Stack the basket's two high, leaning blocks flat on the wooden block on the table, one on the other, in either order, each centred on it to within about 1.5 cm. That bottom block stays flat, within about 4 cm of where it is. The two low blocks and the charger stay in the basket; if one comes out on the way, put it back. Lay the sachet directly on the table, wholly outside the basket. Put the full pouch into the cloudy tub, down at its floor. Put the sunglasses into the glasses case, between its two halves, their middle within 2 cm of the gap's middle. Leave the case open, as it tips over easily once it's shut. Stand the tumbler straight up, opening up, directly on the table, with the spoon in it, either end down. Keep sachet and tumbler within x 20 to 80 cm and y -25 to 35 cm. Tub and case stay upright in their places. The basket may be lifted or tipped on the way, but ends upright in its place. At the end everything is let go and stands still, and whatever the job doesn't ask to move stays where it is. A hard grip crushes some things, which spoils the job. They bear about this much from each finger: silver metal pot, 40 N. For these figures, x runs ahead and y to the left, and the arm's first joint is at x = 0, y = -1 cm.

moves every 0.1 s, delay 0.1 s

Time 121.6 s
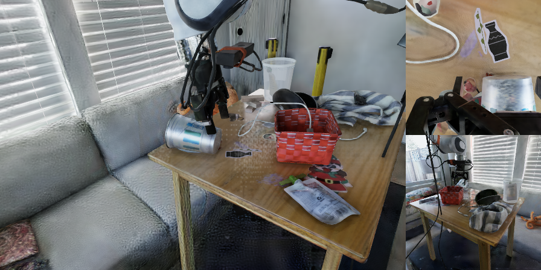C528 R506575388521597491461500408088e597483342

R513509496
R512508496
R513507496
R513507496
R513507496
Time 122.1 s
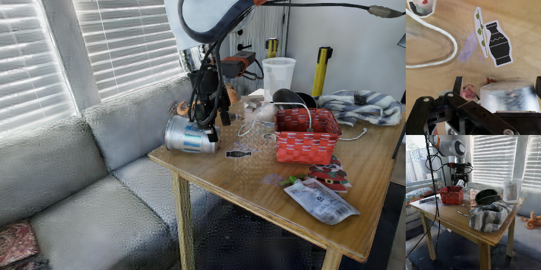C528 R507579387521597491461500408088e597483342

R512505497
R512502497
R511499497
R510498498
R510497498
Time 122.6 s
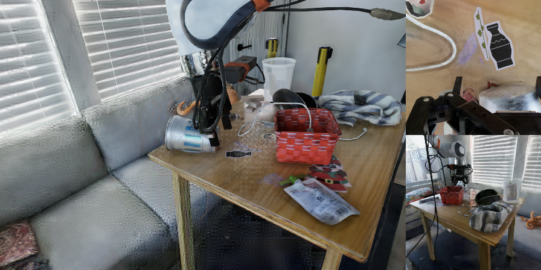C528 R507582387521597491461499408088e597483342

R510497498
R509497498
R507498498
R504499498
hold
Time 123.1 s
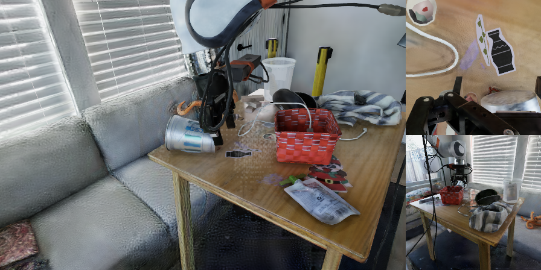C528 R510581386521597491460500408088e599482341

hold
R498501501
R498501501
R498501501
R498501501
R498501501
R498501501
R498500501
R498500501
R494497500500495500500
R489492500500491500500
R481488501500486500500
